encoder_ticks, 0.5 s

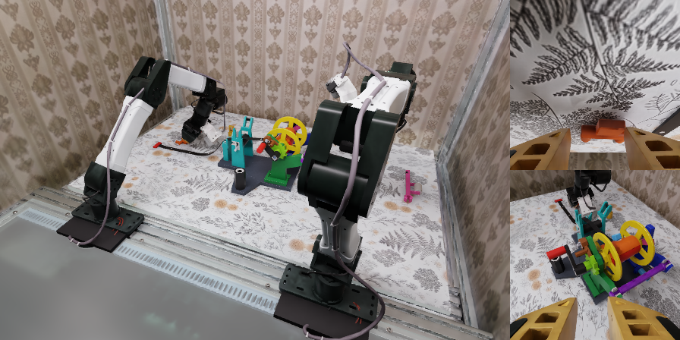R joints -9 65 62 -54 -59 -54, 267 -202 271, 41 79 -45, 89 -46 1, 21. L joints -9 137 110 -66 -29 80, 452 321 25, 1 48 -88, -100 -1 -2, 39. Camera -405 -304 598, 76 31 -58, 38 -92 0
1943,2791,2753,1435,1382,1435,21,1941,3607,3299,1295,1722,2961,39

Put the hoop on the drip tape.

1943,2791,2753,1435,1382,1435,22,1938,3609,3313,1271,1703,2955,38
